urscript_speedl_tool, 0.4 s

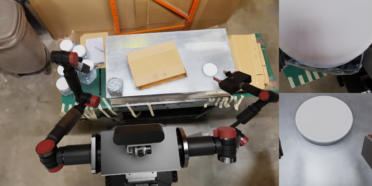R 487 1073 442, -39 67 63, 85 -1 53, 70. L -330 990 447, 8 97 24, 95 0 -31, 69. Camera 1303, 0 96 30, 100 0 0

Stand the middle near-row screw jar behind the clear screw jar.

speedl(in_tool([0.000, 0.000, 0.000, 0.00, 0.00, 0.00]), a=5) # right
rq_move(0) # right
speedl(in_tool([0.095, 0.105, 0.002, -0.33, 0.00, 1.20]), a=5) # left
rq_move(73) # left
